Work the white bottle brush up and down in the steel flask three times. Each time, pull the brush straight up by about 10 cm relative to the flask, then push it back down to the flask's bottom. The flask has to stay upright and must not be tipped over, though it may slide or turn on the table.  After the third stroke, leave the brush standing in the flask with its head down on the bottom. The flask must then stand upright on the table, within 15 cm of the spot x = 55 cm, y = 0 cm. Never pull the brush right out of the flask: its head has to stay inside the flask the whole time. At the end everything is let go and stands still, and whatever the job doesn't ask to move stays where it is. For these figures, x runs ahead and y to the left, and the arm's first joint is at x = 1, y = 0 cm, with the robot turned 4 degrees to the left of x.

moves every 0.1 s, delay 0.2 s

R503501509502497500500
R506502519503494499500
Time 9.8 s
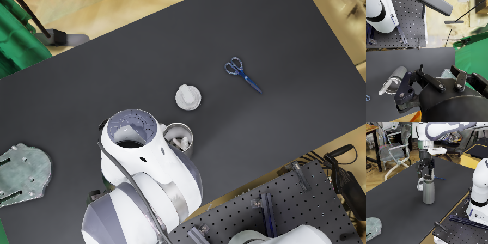C577 R466702249484595472409475467085e563619186

R512506538506488499500
R517508556509483498500
R520511572511478497500
R520513581512476497500
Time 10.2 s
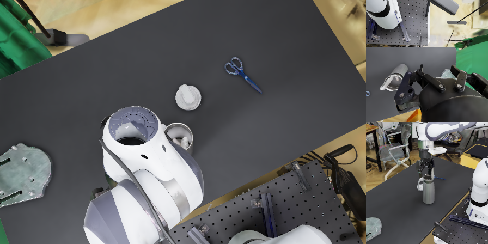C577 R470704255486596476412477458085e562618188

R519517584512474496500
R519521584513473496500
R517524578512474496500
R516526572511476497500
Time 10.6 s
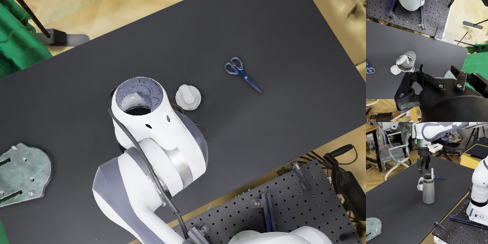C577 R477709277494599487425486435085e557615196

R513526559509479497500
R510525549508482497500
R506520536507486498500
R504516527506490498500
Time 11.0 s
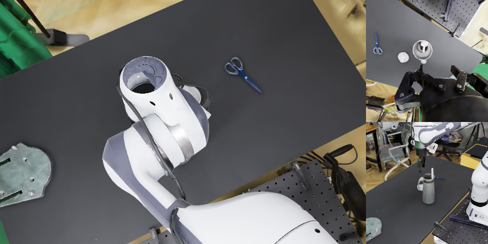C577 R482718293498600495440495420085e552614204

R503509518504493499500
R503504513503496499500
R503501510502498499500
R503499509
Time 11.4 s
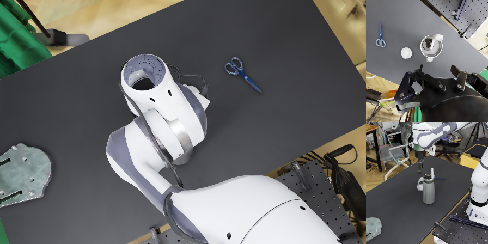C577 R483722298499600498446498416085e549613208

R503499509
R503499509
R503499508
R501499505
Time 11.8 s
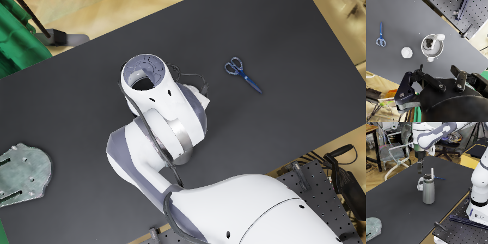C577 R483722299500600499447499415085e549613209

R500499503
R499499502
R498499501
R499500501
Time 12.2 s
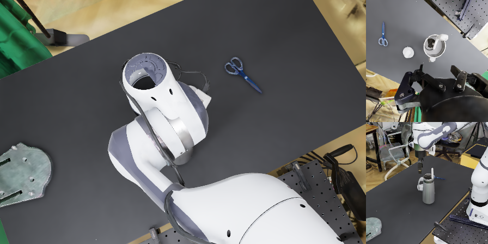C577 R484722300500600500447500415085e549613209

hold
hold
hold
hold
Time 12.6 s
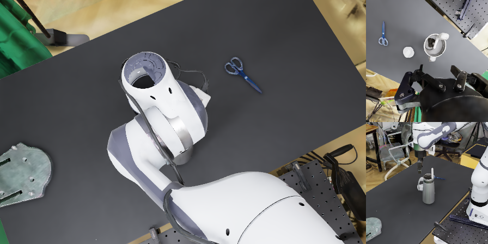C577 R483722300500600500447500415085e549613209

hold
R501510500
R501520500500502500500
R502530500500503500490
R503536499500503500490
R503535498500503500492
R503528497
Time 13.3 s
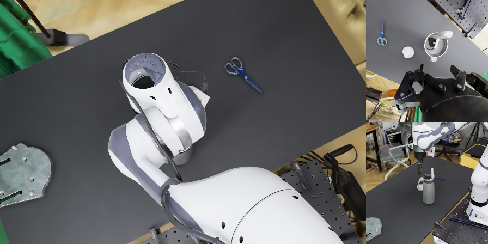C577 R483727301500600500447500415074e547613212

R502522496501503500488
R502517496501503500488
R502515496501503500491
R502514495
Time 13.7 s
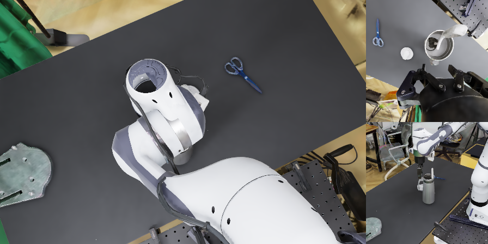C577 R484735302500600499447499416064e545613216

R502513495
R502511495
R502510495501502500488
R502510495501502500488
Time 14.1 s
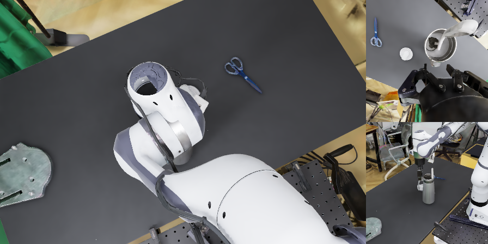C577 R484738302500600499446499416063e544614217

R502509495501502500490
R502507495
R502505495
R502503495
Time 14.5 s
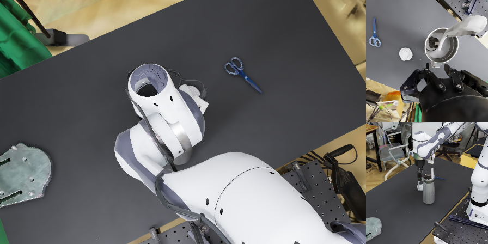C577 R484739302500600499446499416051e543614218

R502503495
R502502496
R502501496
R502499498
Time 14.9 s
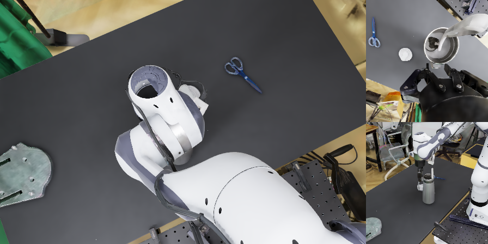C577 R484741301500600499446500416051e543614218

R502497499
R501497499
R501497500
hold
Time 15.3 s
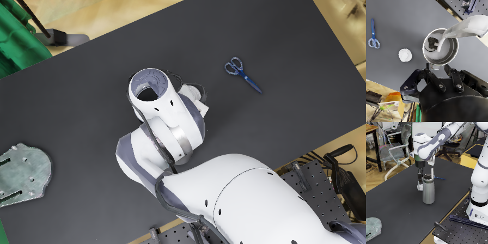C577 R484741301500600500445500417051e543614218

hold
hold
hold
hold
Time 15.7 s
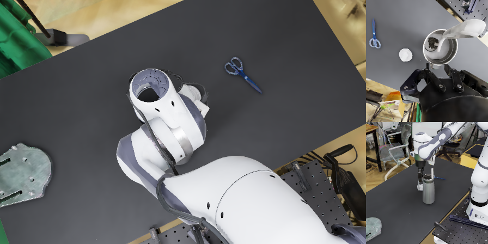C577 R484740301500600500445500417051e544614217

R500501500500500500460
R500501500500500500460
R500501500500500500460
R500500500500500500461
R499500500500500500470
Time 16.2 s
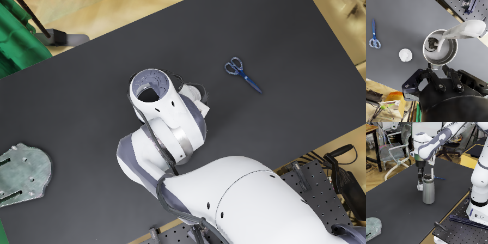C577 R484740300500600500445500417031e544614217

R499500500500500500477
R499500500500500500477
R499500500500500500477
hold
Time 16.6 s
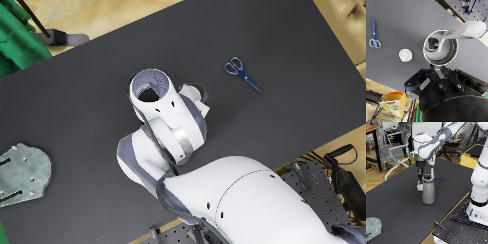C577 R484740300500600500445500417024e544614217

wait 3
R500494501
R500488502
R501486510
R501483518
R502484527
R503486531
R503490529
R503496526497498499490
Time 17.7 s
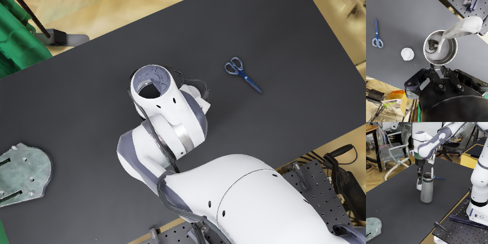C577 R485738305499600502443502418024e543614218

R502499523497498499490
R501500520497498499490
R501500518497498499490
R501503515498497499490
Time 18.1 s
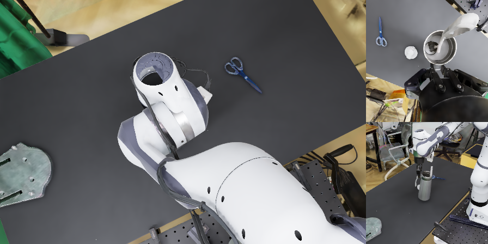C577 R485738310499600502443501418024e542614221

R502505513498497499490
R502506511498497499490
R503507509498497499490
R503508508498498499490
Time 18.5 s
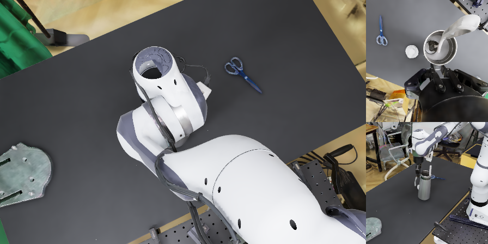C577 R485738312499600502443501418024e541614223

R504508507498498499490
R504507507498498499490
R504507506498498499490
R504506506498498499490
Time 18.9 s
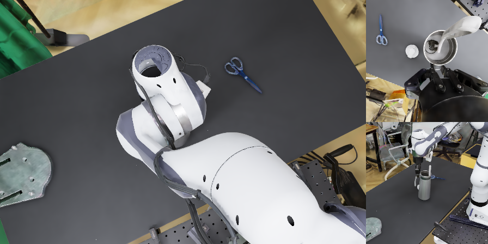C577 R485739313499600502443501418024e541615224

R503506505498497499490
R503505505
R502504503
R501502501
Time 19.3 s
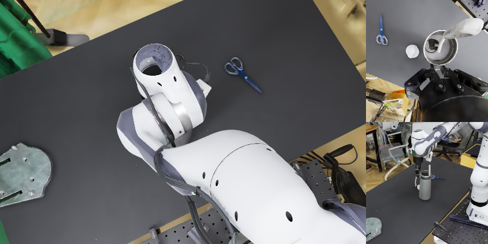C577 R486740314499600501444501417024e540615225

hold
R500500497
R500500497
R500500497
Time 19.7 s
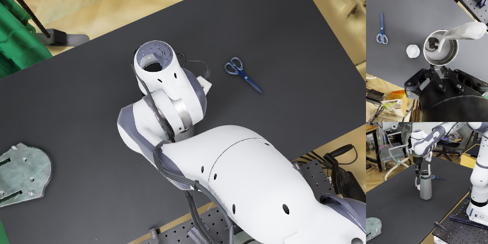C577 R486740315500600501445500416024e540615227

R500500497499501500518
R500500497499501500518
R499500497500501500518
R497498499501501501512
R496496500
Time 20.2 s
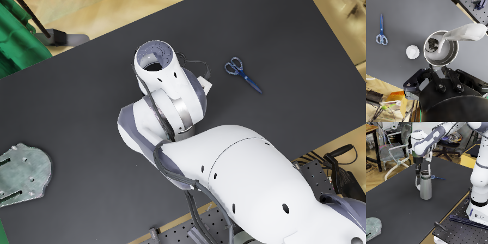C577 R487741314501600499445499416039e540615227

R497496501
R498496501
R498496502
R498496502
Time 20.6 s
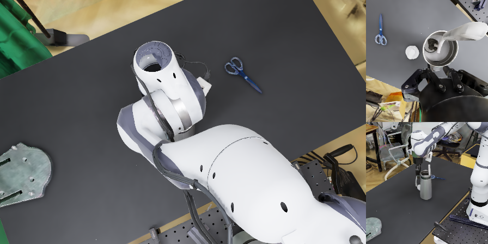C577 R486741314501600499445499416043e539615227

R498497501
R499498500
R499500499
R500493499500500500517
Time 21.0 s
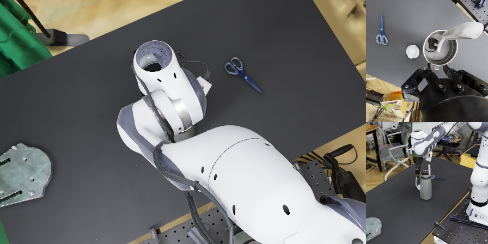C577 R486740315500600500445500417043e540615226

R500486498500500500517
R502466497499500500531
R504448495499501500523
R510433490498503499523
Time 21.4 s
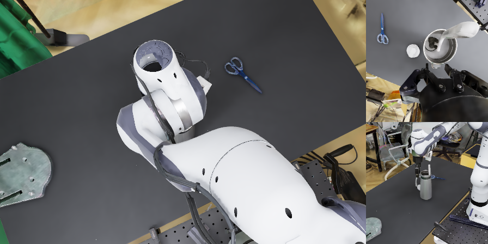C577 R485737315499600502444501417062e541615224

R516424486498505499515
R526430478498509499507
R534439472498512499500
R535460472498512499500
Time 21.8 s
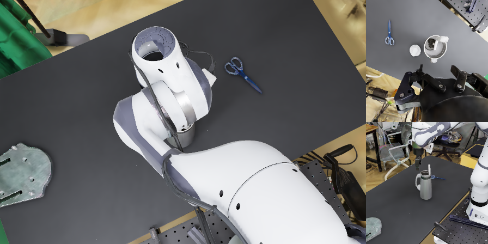C577 R488718313499600502441501419085e547614214

R532477475498510499500
R527491479498508499500
R522499482497507498500
R518501485497505498500
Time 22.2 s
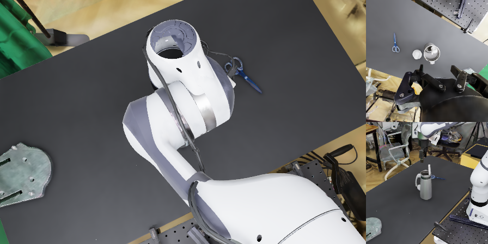C577 R496706307498600502432501426085e553614204

R515501488497504498500
R514500489498503498500
R514500489498503499500
R515501488498504499500
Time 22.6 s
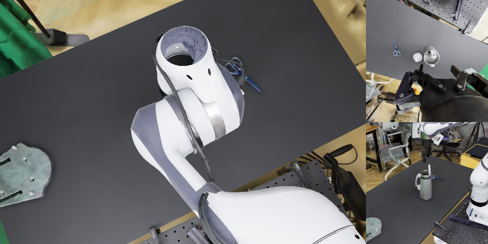C577 R498706305499600502430500429085e555614200

R515501488498504498500
R513501490498503498500
R510501492498501498500
R509501494
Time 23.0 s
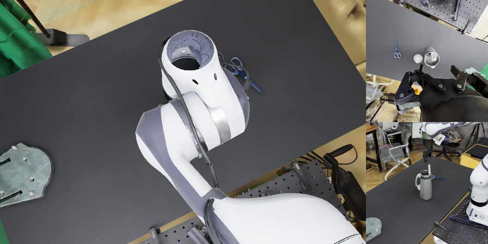C577 R500706303498600502427500432085e556615198

R508501495
R508501495498500498500
R508501495498500498500
R507501496
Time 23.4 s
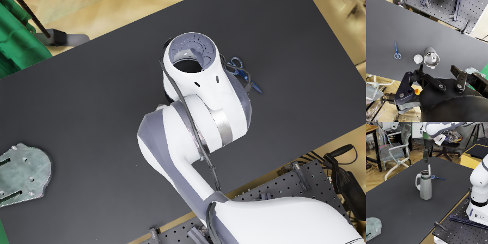C577 R501706302499600502427500432085e557615197

R504500498
R502500499
hold
hold
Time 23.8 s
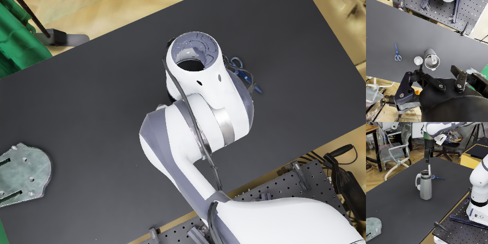C577 R503706301500600500426500433085e556615196

hold
hold
hold
hold
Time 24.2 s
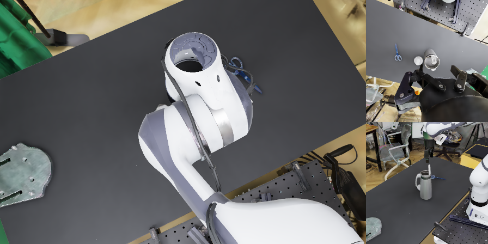C577 R503706301500600500427500432085e556615196

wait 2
R500512500
R499522499
R499524500
R498526502501500501490
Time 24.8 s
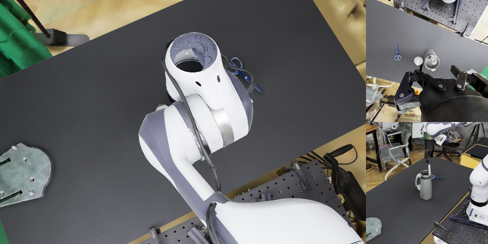C577 R503707301500600500427500432085e556615196

R496525505501500501490
R496524506501500501492
R495520507
R495518507502501501488
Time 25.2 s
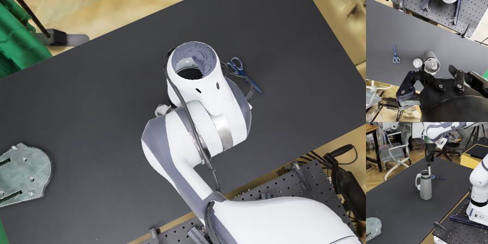C577 R504714299501600499427500432075e556615197

R495515507502501501488
R495515506502501501490
R495514506
R495512506
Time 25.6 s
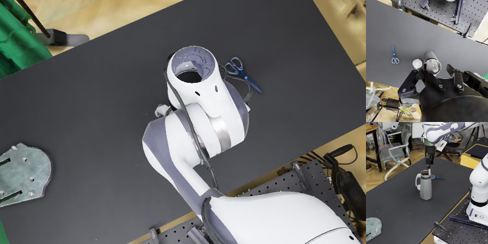C577 R504718299501600499427500432063e555615198

R495511506502501501488
R495511506502501501488
R495509506502501501491
R495507506
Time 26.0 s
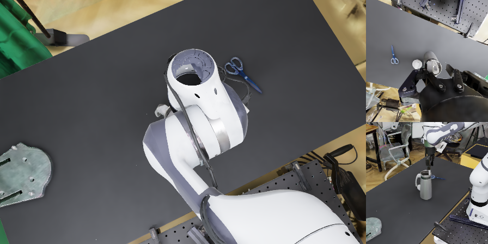C577 R504720299501600499427500432052e555614199

R495506506
R495505507
R496505505
R497503503
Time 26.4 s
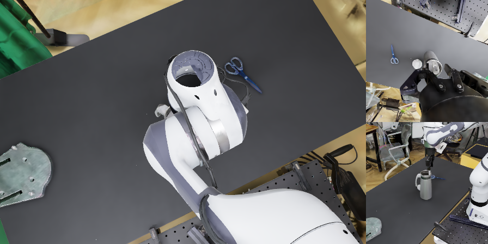C577 R503721300501600500427500432051e554614200

R498502501
hold
hold
hold
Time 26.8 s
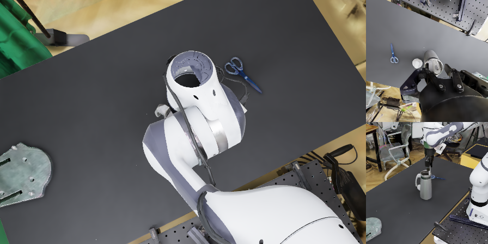C577 R503722301500600500427500432051e554614201

hold
hold
R500499500500500501460
R500499500500499501460
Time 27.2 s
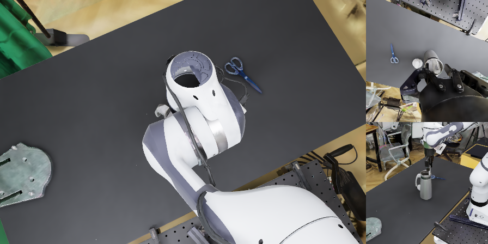C577 R503722301500600500426501432051e554614201

R500499500500499500460
R500499499500499500461
R500499499500499500469
R500499499500499500478
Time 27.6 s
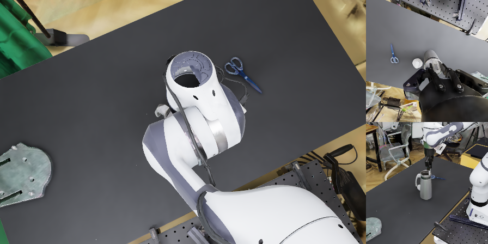C577 R502722301500600501426501432023e554614201

R500499499500499500479
R500499499500499500479
R500499499500499500479
hold
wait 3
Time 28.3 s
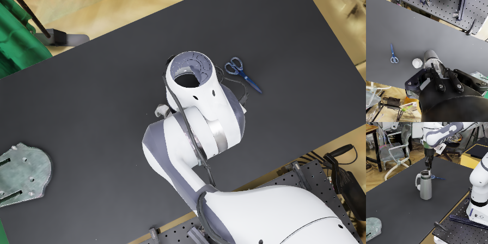C577 R502722301500600501427501432021e554614201

R500493501
R499486502
R497469504
R495454505
R495442506
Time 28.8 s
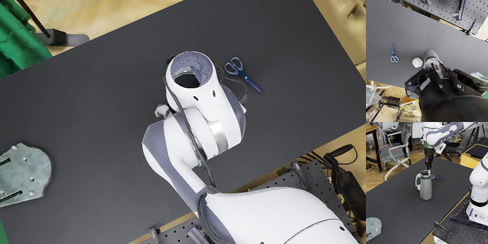C577 R502720301500600502427501432021e554614199

R494437506
R496444505
R496453504
R498469503497501499490
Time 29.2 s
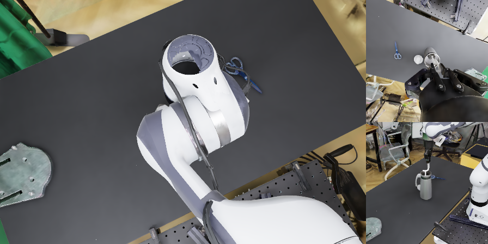C577 R501703303499600503427501431021e556615197

R498481502497501499490
R499497502497501499490
R499509501497501499490
R499526501497501499490
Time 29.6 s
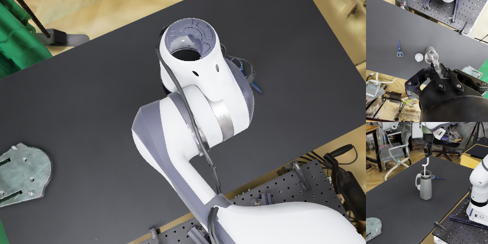C577 R500696303499600503427501431021e556615196

R499540501497501499490
R498541503
R498545504
R497547504
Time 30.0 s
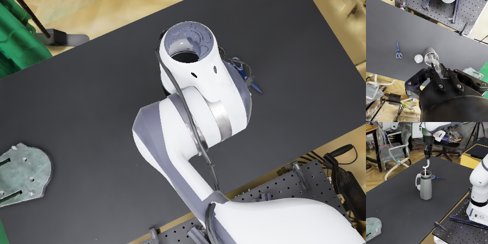C577 R501703303500600501427501431021e555615197

R497542504
R497540503
R497537503
R497528504
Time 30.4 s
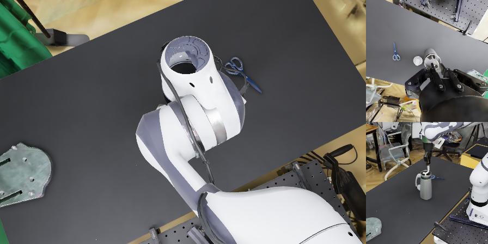C577 R501715303500600500427500431021e554614201

R497521504
R497505504
R497492504
R497473504
